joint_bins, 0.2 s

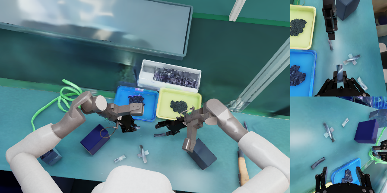R joints 82 52 -105 -89 -14 -53 26, 377 -84 136, -14 69 -71, 15 72 68, 69. L joints -49 46 54 -108 -17 50 -68, 363 49 167, -6 -59 -81, -100 -2 9, 13. Camera 19 -13 1245, 42 3 -91, 10 -99 2

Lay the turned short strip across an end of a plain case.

140 106 119 125 124 142 161 253 78 125 179 131 158 126 99 30
